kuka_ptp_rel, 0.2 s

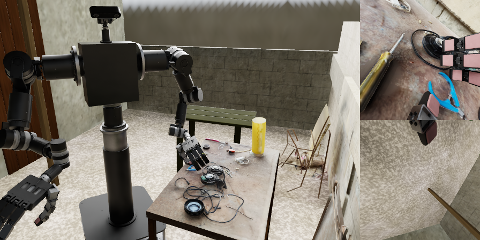R joints 122 -79 -126 -69 -63 63 65, 624 -490 145, 77 13 -62, 14 -99 -4, 117, tips -37 84 167, 68 210 227, 66 239 203, 65 257 170. L joints 100 62 137 65 138 -57 46, 306 448 25, 38 -62 -69, -89 -44 -9, 56, tips -25 -97 158, -11 -168 178, -32 -175 143, -31 -193 115. Torso joints 107. Base. Camera 1668 -318 906, -85 41 -34, 43 90 0

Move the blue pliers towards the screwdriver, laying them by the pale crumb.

L: PTP_REL {A1 1.58, A2 -0.99, A3 -1.60, A4 3.67, A5 0.05, A6 1.91, A7 1.05}
L: GRIP(55.3)
